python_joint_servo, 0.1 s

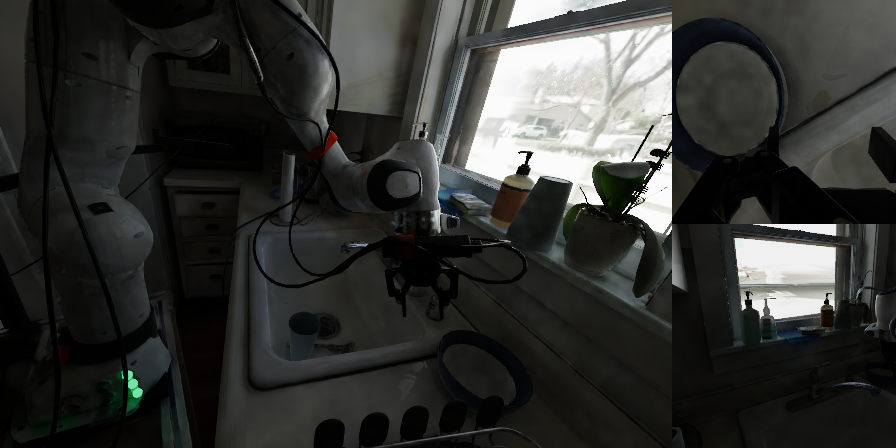R joints 20 13 -43 -127 -20 144 -43, 511 -269 124, -1 -37 -93, -61 74 -29, 68. Camera 85 -500 506, 55 72 -42, 82 -56 11
arm.servo_j([0.350, 0.230, -0.747, -2.225, -0.342, 2.505, -0.745])
arm.gripper.move(0.068)

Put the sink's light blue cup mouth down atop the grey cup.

arm.servo_j([0.434, 0.099, -0.784, -2.377, -0.560, 2.528, -0.650])
arm.gripper.move(0.088)
